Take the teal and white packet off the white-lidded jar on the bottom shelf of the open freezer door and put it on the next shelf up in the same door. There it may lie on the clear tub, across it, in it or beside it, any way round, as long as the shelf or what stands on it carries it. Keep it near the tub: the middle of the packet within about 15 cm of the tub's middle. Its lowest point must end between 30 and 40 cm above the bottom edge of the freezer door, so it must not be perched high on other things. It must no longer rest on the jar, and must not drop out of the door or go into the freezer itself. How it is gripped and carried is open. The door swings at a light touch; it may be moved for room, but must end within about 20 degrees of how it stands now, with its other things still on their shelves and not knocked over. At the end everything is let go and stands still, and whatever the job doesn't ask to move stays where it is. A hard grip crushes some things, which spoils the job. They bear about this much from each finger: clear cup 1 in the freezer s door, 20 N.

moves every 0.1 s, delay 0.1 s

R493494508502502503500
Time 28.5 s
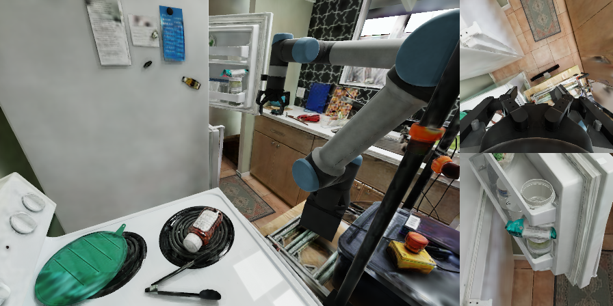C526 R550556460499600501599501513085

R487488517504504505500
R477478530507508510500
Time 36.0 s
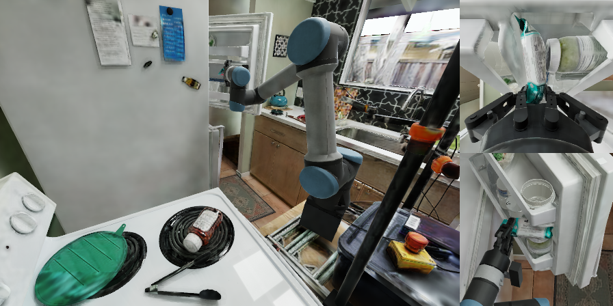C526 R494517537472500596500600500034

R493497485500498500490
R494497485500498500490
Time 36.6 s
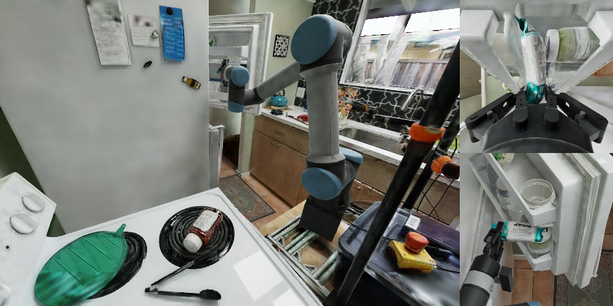C526 R490516530468500595500600500033

R497499483500497500490
R496498482500497500490
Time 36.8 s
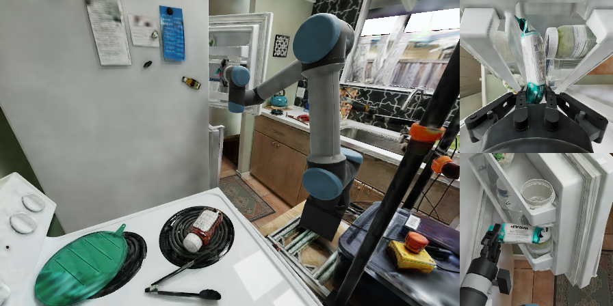C526 R489516527467501594500600500033

R497498482500497500490
R497498482500496501490
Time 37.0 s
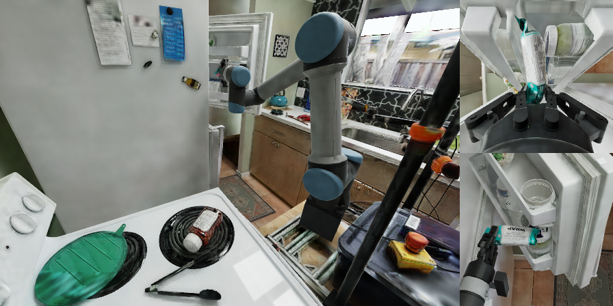C526 R489516524465501594500600499033

R497498482501497501490
R497497482501497500490
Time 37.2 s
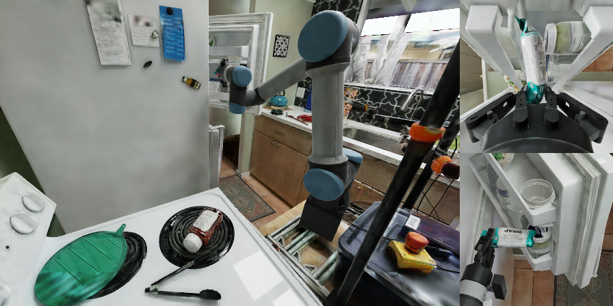C526 R488516521463500593500600499033

R497498482500497500490
R497490476500496500490
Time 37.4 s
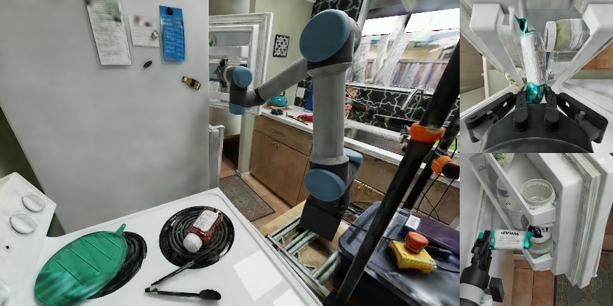C526 R487516518461500592500600500033

R496483470500494500490
R497465473500496500490
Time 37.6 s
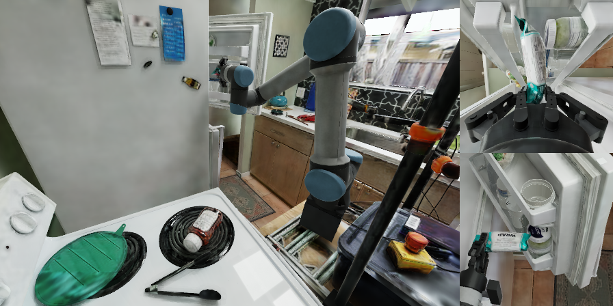C526 R487514515459500591500600500033

R498454481
R499444490500499500490
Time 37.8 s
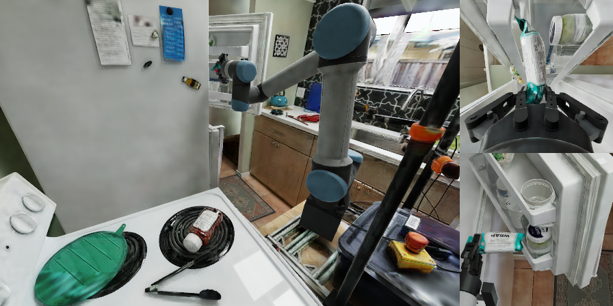C526 R486509510457501590500600500033

R499443492
R499444499501497500490
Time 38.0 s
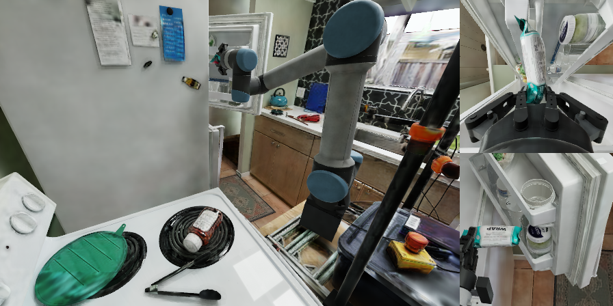C526 R486499509456501590500600499033

R499445504501497501490
R501458509501497501490
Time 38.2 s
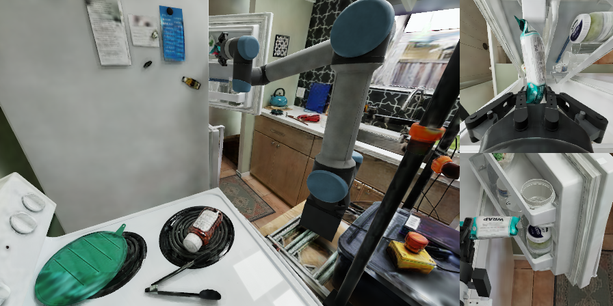C526 R485489509455501589501600500033

R502468510
R503479511
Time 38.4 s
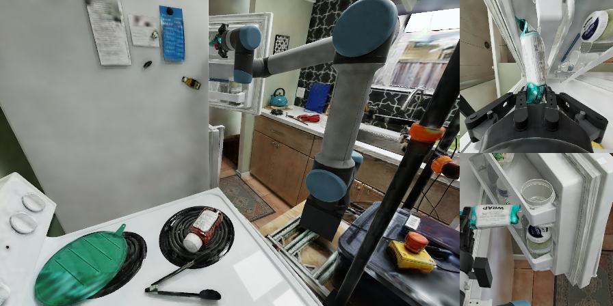C526 R485482510453500588500600500033

R503480511500499500490
R503488506
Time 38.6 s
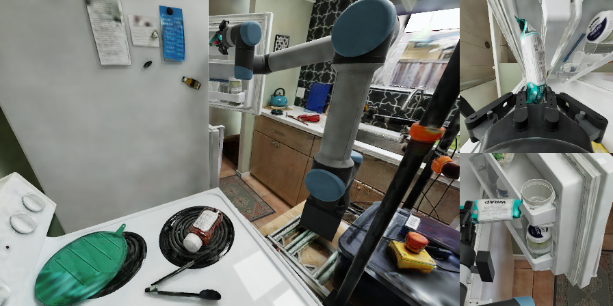C526 R485479513453500588500600500033

R502493502
R502497499
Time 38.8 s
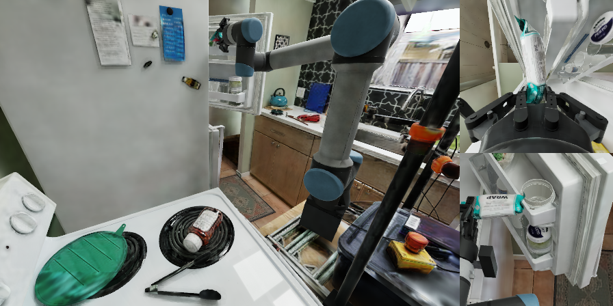C526 R486477514452500588500600500033

R501497499
R501498499
R501498499
hold
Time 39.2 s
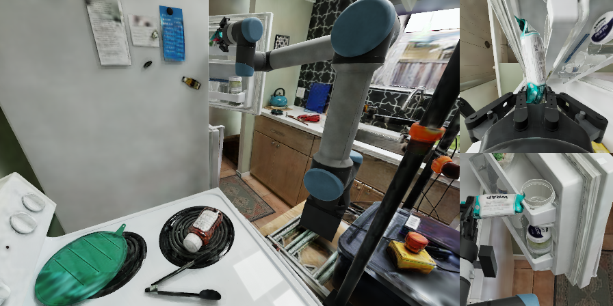C526 R486477514452500588500600500033

hold
hold
